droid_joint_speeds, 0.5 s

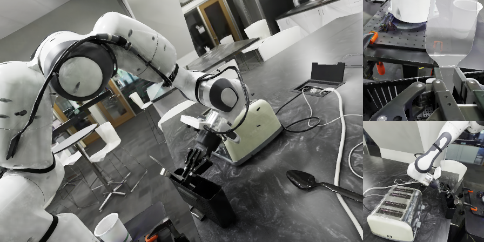R joints -19 44 34 -106 -9 79 15, 336 101 135, -90 -9 -43, -12 99 5, 22. Camera 333 -548 505, 12 95 -30, 83 -26 -49

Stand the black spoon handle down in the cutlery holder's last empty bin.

[0.01, -0.01, -0.01, 0.00, 0.00, 0.01, -0.01, 0.57]
